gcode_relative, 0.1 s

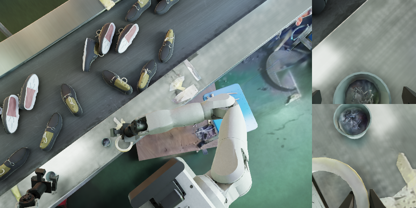R 455 7 67, 25 47 -85, 86 -50 -2, 16. L 522 444 51, 41 -42 -81, -71 -71 1, 82. Camera 158 -1 1404, 24 -19 -95, -62 -79 0

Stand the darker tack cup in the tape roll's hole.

T1 G91 G1 X3.9 Y12.3 Z-0.6 A-0.1 B0.2 C0.2 S0.0
T2 G91 G1 X-0.2 Y-0.2 Z-2.2 A-0.1 B0.1 C0.0 S79.7
